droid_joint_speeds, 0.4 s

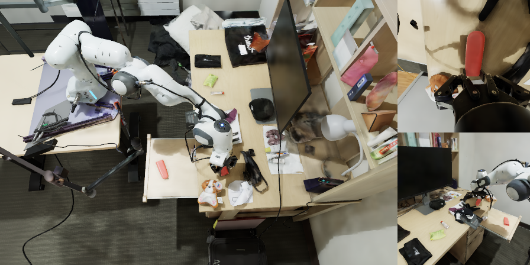R joints -26 83 -23 -40 15 134 40, 661 -524 24, 8 -27 -96, 97 26 1, 44. Camera 475 -904 1275, 6 44 -90, 99 -10 1

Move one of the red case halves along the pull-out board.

[-0.02, 0.01, 0.03, 0.02, -0.04, 0.00, 0.00, 0.27]
